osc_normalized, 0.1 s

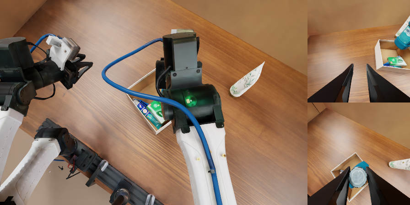R 369 64 276, 55 34 -76, 54 -84 1, 34. L 256 306 217, 83 -16 -54, -19 -98 1, 32. Camera 146 -22 758, 22 15 -96, 56 -83 0

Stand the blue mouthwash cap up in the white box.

[-0.002, 0.046, -0.004, -0.002, 0.009, 0.026, 1.00, 0.000, 0.000, 0.000, 0.000, 0.000, 0.000, 0.36]
